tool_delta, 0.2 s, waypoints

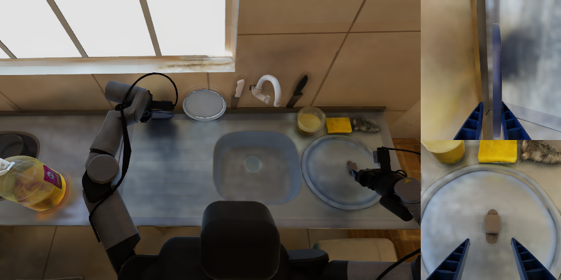R 528 974 357, -3 79 61, 100 0 5, 51. L -294 924 623, 1 91 41, -2 41 -91, 20. Camera 1213, -4 89 46, 100 4 0

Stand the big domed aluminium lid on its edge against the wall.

R500500500500500500499 L500481496512500500506
